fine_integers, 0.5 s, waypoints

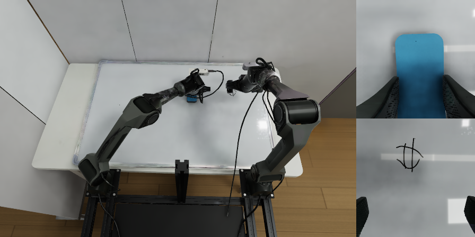R 391 -279 119, 36 0 -93, 0 -100 0, 100. L 442 -61 31, 42 1 -91, -1 -100 -1, 42. Camera -199 -8 938, 47 1 -88, 1 -100 -1
39076,-27945,11881,-30872,-44,-5680,10039,44173,-6097,3107,-30595,125,-6720,4207

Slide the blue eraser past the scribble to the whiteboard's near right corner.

39076,-27945,11881,-30883,-122,-5749,10040,43883,-5945,2984,-30547,299,-6469,0
